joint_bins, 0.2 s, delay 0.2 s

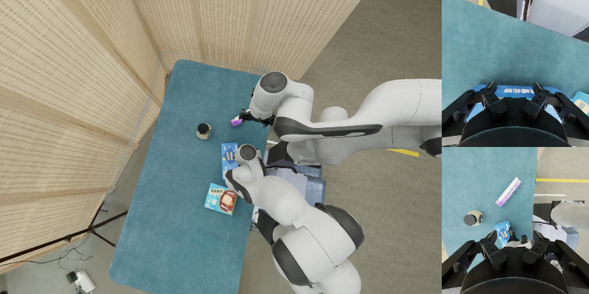R joints 0 -41 0 -154 1 112 45, 324 -248 317, -2 2 -100, -100 0 2, 85. L joints -32 22 -13 -139 13 161 64, 331 -107 29, 0 -1 -100, -26 97 -1, 85. Camera 411 38 1092, 5 -18 -98, -98 -22 0

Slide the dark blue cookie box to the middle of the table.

128 128 128 128 128 128 128 255 134 133 129 138 128 123 136 255
